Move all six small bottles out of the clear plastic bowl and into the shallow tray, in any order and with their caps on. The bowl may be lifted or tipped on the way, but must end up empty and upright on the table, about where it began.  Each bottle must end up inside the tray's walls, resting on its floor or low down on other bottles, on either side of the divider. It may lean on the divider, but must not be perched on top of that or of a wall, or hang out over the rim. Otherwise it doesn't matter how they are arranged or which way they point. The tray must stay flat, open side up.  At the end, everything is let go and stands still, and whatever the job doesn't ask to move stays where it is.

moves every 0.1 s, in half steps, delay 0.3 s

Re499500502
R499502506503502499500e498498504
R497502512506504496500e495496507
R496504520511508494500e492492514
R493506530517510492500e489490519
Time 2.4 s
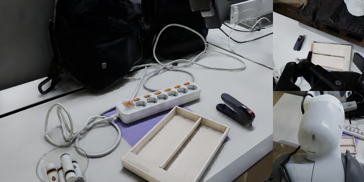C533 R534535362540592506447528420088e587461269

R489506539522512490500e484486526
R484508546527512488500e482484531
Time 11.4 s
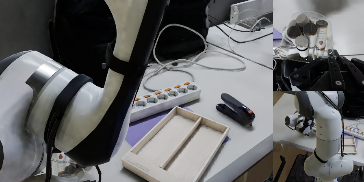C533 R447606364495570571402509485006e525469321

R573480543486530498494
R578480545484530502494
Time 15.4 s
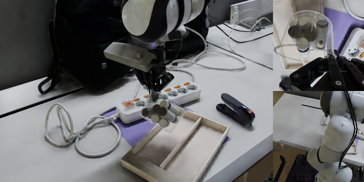C533 R509605405511599500430508571006e553461332

hold
hold
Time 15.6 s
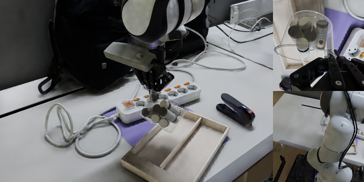C533 R510605404511599500430508571006e553461332

hold
hold
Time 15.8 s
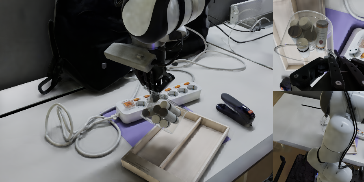C533 R510605404511599500430508571006e553461332

R501502503494502508494
R505502504489502515494
R509512509482504527494
R512520512476504535494
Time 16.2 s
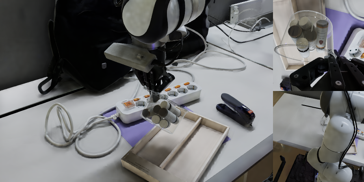C533 R510605404511599499430508571006e553461332

R513534515473504541494
R511546516470502544494
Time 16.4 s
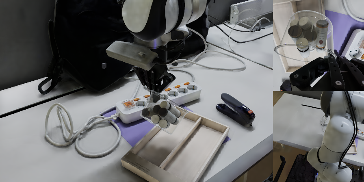C533 R510605404505600495431507572006e554461333

R507556518468500543494
R502556521465498544494
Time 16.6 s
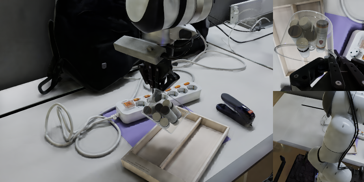C533 R512606404495599489432505573006e556462334

R496550524464498543494
R492542529463498545494
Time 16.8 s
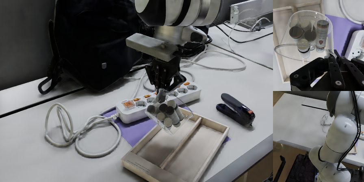C533 R515609404485597483432502574006e559463338

R489536530463498545494
R489530530463498545494
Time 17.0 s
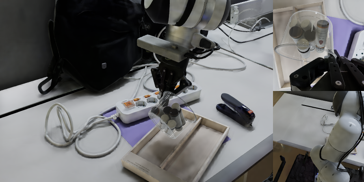C533 R517612405475594475432502573006e563466344

R484522521466498542494
R480516515469500536494
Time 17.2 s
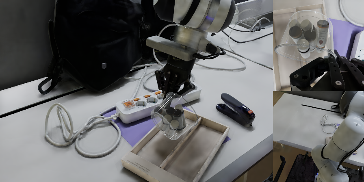C533 R518614406467588467432501573006e567470349

R474514508473500532494
R472512503474500530494
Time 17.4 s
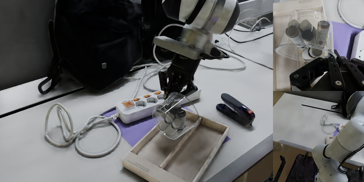C533 R519615407459582461431500573006e571474354

R469508495481498524494
R469508491483500519494
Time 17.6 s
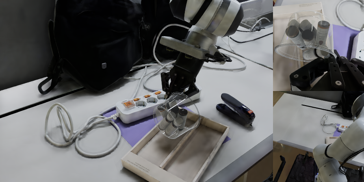C533 R518616407453576456432500573006e574477358

R469506486487500514494
R469502482488500512494
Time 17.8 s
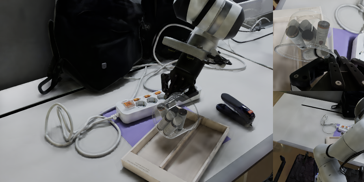C533 R517616407449572453431499573006e576480360

R466500474488500512494
R465500465485500513494
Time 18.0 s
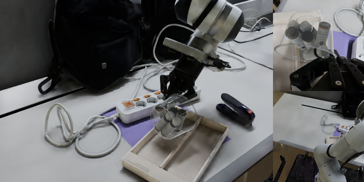C533 R515617406447569451431498573006e577481362

R465504456485500515494
R465506452485500515494
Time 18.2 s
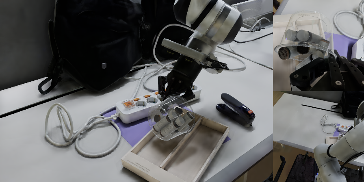C533 R513617405446568450431498573006e577482362

R466508452484500517494
R468508453483500519494
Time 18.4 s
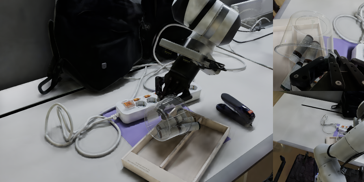C533 R511616402444565449431498573006e577482362

R470508458483500519494
R473508462481500518494
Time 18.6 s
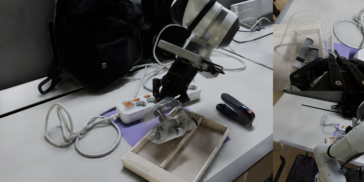C533 R508616399442562447431498572006e577483363

R477508468480502520494
R479508473480502520494
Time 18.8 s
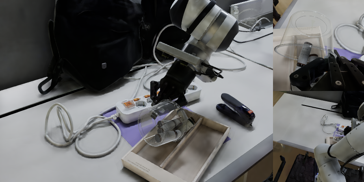C533 R506616396440558445431497572006e578484363

R483508479481502522494
R483508484481502522494
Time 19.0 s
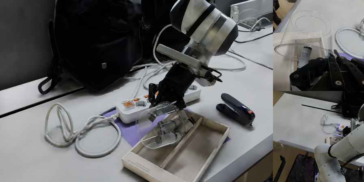C533 R505616393438554443431497572006e579485364

R481502487481500522494
R479496488481500522494
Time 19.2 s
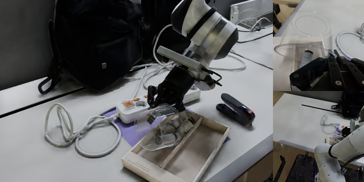C533 R504616391436550441431497573006e580487365

R472480483484500517494
R467466475488502512494
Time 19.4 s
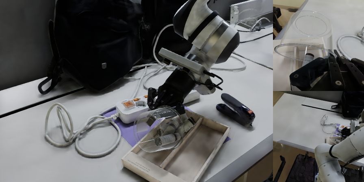C533 R503615390434545440431497573006e582488366

R464456469492502508494
R464448458
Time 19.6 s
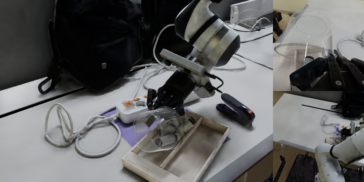C533 R502614388432541438431496573006e583490367

R469448451501500494494
R474450449506500487494
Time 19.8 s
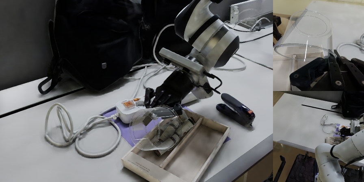C533 R499611387431537438432495573006e583490367

R486468461506500485494
R498486475504502486494
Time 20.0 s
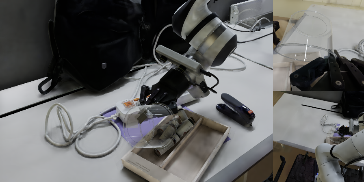C533 R495607384430536438432494573006e583487365

R506500487500502489494
R507508494497504492494
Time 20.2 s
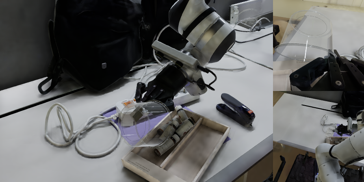C533 R493603381431538438431494572006e581483362

R505510498496504494494
R503512499496504494494
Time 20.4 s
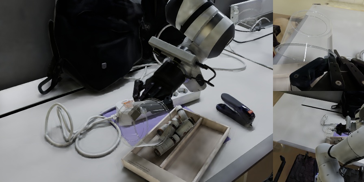C533 R493602380433541438431494572006e580480360

R502508501497504497494
R502506501
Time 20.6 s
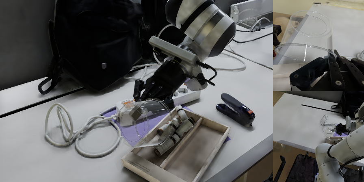C533 R493602380433541438431495572006e580480359

hold
hold
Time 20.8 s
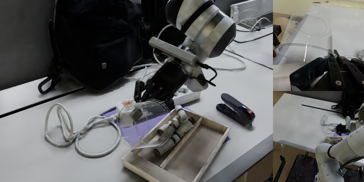C533 R494603380433542439431496573006e580480359

hold
hold
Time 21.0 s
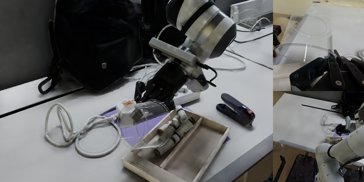C533 R494603380433542439432497573006e580480359

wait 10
R492500503508498492494
R488500501514498484494
R477504498523496473494
R472504490530494463494
